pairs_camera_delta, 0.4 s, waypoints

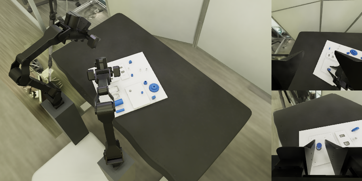R -193 -117 1352, -13 -26 96, 98 -15 10, 27. L -229 -299 1204, 53 -18 83, 73 59 -34, 86. Camera 1178, 0 -51 -86

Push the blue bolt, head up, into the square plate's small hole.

R: position x=+133 y=+42 z=-16 rotation rx=+4.2 ry=+7.4 rz=+13.1 grip=-1 | L: position x=+0 y=+0 z=+0
